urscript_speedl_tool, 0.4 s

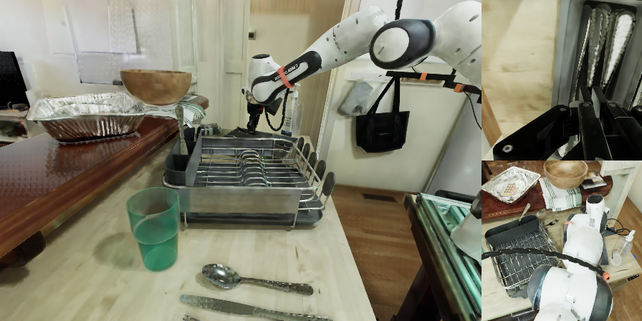R 70 332 1038, -1 96 28, -32 26 -91, 5. Camera 374, 2 42 91, 100 -4 0

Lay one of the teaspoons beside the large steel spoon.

speedl(in_tool([-0.016, -0.007, -0.101, 0.00, 0.00, 0.00]), a=5)
rq_move(255)
